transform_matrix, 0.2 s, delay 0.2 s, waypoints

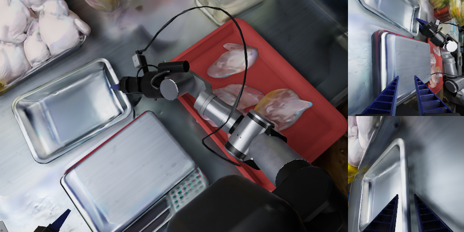R 633 -92 25, 71 47 -52, -12 -64 -76, 32. L 325 230 212, 43 -68 -60, 2 -66 76, 32. Camera 141 23 1026, 26 -20 -94, -61 -79 0
right matrix: 0.689 -0.123 0.715 0.633 -0.604 -0.642 0.472 -0.092 0.401 -0.756 -0.516 0.025; gripper: 0.032
left matrix: 0.901 0.018 0.433 0.325 0.338 -0.655 -0.676 0.230 0.271 0.755 -0.597 0.212; gripper: 0.032

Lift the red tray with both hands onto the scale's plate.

right matrix: 0.690 -0.115 0.715 0.629 -0.599 -0.645 0.475 -0.114 0.407 -0.755 -0.514 0.045
left matrix: 0.906 0.014 0.424 0.324 0.330 -0.651 -0.683 0.230 0.267 0.759 -0.595 0.213
